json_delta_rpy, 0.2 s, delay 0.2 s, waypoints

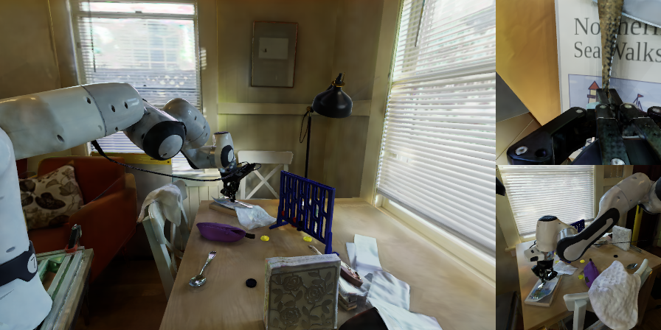R 642 539 52, 21 15 -97, -81 -52 -26, 7. Camera 271 -519 484, 38 90 -22, 92 -39 1

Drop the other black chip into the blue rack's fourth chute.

{"arm": {"position": {"x": -8.7, "y": -7.6, "z": 32.1}, "rotation": {"roll": -0.1, "pitch": 0.0, "yaw": 0.0}, "grip": 0.36}}
